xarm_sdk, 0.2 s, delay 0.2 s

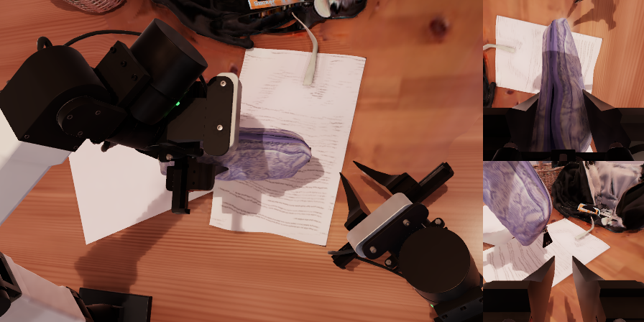R 242 -121 118, 69 66 -29, 68 -73 -2, 20. L 260 24 210, 1 -10 -99, -100 -3 0, 47. Camera 150 -250 744, 16 41 -90, 7 -91 -40
right.set_servo_cartesian([242.4, -120.9, 118.4, -175.9, -72.9, 39.2])
right.set_gripper_position(194)
left.set_servo_cartesian([260.1, 23.6, 209.9, -179.9, -6.0, -88.4])
left.set_gripper_position(450)

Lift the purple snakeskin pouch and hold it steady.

right.set_servo_cartesian([244.9, -112.5, 115.5, -177.3, -74.4, 42.4])
right.set_gripper_position(184)
left.set_servo_cartesian([251.0, 29.3, 216.1, -180.7, -3.8, -89.6])
left.set_gripper_position(20)
